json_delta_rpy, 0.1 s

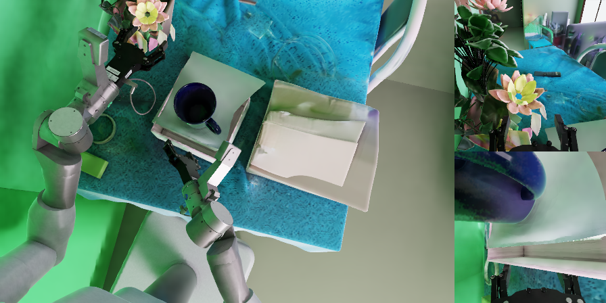R 402 118 52, 52 63 -58, 0 -67 -74, 70. L 575 241 262, 96 -11 -24, -12 -99 0, 70. Camera 304 -74 968, 16 8 -98, 41 -91 -1

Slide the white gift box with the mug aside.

{"right": {"position": {"x": -0.5, "y": -0.1, "z": 0.0}}}
